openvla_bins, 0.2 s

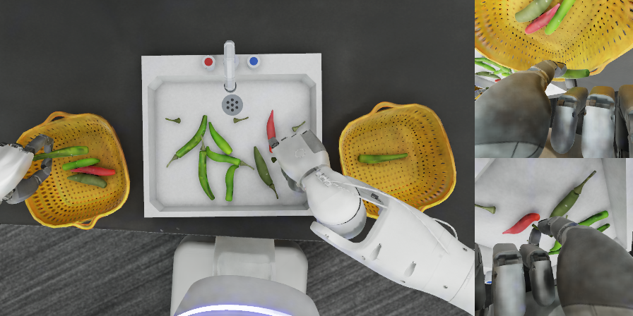R 93 -1 784, -4 -2 100, 21 98 3, 2, tips -40 -89 189, -40 -96 188, -24 -75 101, -4 -76 95, 16 -83 86. L -377 -6 734, 16 -22 96, -3 -98 -22, 7, tips -40 85 193, -40 99 192, -21 73 101, -1 75 98, 17 80 87. Camera 856, -1 2 -100

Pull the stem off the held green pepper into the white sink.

154 142 135 130 151 115 5 128 128 128 128 128 128 128 128 128 128 128 128 128 128 128 128 128 128 128 128 128 20 128 128 128 128 128 128 128 128 128 128 128 128 128 128 128
